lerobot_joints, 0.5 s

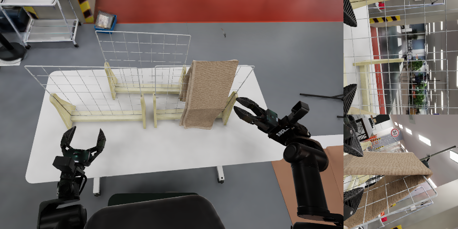R joints -7 -42 -5 -76 -56 13 73, 490 -309 258, 49 86 12, 83 -43 -36, 56. L joints 28 0 11 -114 2 -6 -14, 443 270 150, 99 -8 -6, -8 -100 -5, 95. Camera 135 -5 866, 44 -8 -89, -3 -100 7
{"right_j1.pos": -6.7, "right_j2.pos": -42.0, "right_j3.pos": -4.7, "right_j4.pos": -76.2, "right_j5.pos": -55.6, "right_j6.pos": 12.6, "right_j7.pos": 73.5, "right_grip.pos": 60, "left_j1.pos": 27.9, "left_j2.pos": -0.1, "left_j3.pos": 10.9, "left_j4.pos": -114.2, "left_j5.pos": 2.2, "left_j6.pos": -6.3, "left_j7.pos": -14.3, "left_grip.pos": 100}

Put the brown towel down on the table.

{"right_j1.pos": -13.9, "right_j2.pos": -41.5, "right_j3.pos": 0.0, "right_j4.pos": -70.1, "right_j5.pos": -53.1, "right_j6.pos": 13.4, "right_j7.pos": 79.4, "right_grip.pos": 59, "left_j1.pos": 27.9, "left_j2.pos": -0.1, "left_j3.pos": 10.9, "left_j4.pos": -114.2, "left_j5.pos": 2.2, "left_j6.pos": -6.3, "left_j7.pos": -14.3, "left_grip.pos": 100}
